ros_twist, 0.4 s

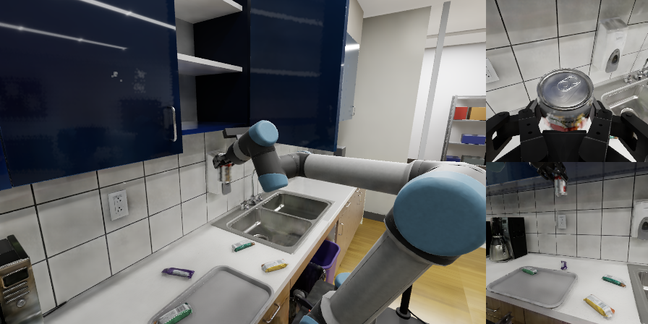R 492 -19 513, 80 -35 -49, -40 -92 0, 54. Camera -75 666 727, 56 -80 -23, -82 -57 0

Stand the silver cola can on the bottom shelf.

twist: {linear: {x: -0.004, y: -0.005, z: 0.185}, angular: {x: 0.00, y: 0.00, z: 0.04}}
gripper: {position: 0.014}
